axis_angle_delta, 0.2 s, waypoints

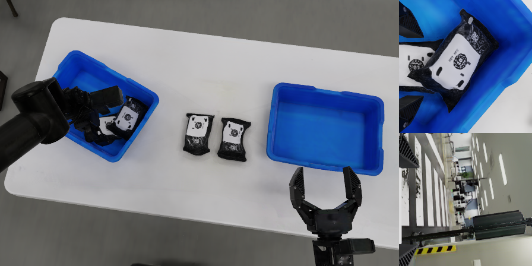R 399 -238 273, 98 17 10, 18 -98 -12, 103. L 486 324 18, 9 -25 -96, -94 -35 0, 84. Camera 145 2 1110, 31 5 -95, 14 -99 0

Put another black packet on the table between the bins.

left position: 0.0 0.0 -0.1; rotation: 0.16 -0.47 0.87 0.1; gripper: 4.3
